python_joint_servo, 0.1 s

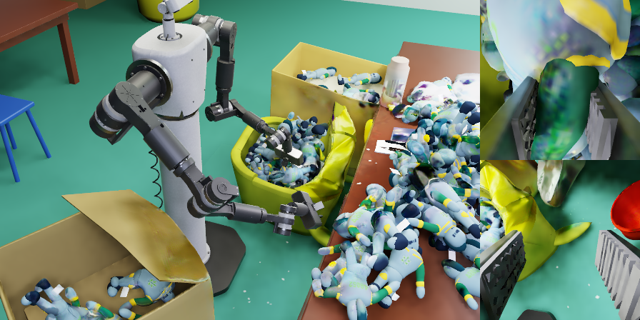R joints -41 80 9 -45 122 29 -39, 599 -19 490, 24 77 -59, 60 -59 -53, 46. L joints -84 -90 123 -93 26 101 77, 380 427 374, 3 44 -90, -95 29 11, 24. Camera 824 -1538 1767, -28 78 -56, 94 34 0
right.servo_j([-0.715, 1.404, 0.153, -0.792, 2.125, 0.512, -0.686])
right.gripper.move(0.046)
left.servo_j([-1.465, -1.562, 2.148, -1.631, 0.450, 1.755, 1.343])
left.gripper.move(0.024)

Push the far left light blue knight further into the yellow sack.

right.gripper.move(0.044)
left.servo_j([-1.465, -1.559, 2.150, -1.638, 0.449, 1.757, 1.351])
left.gripper.move(0.000)
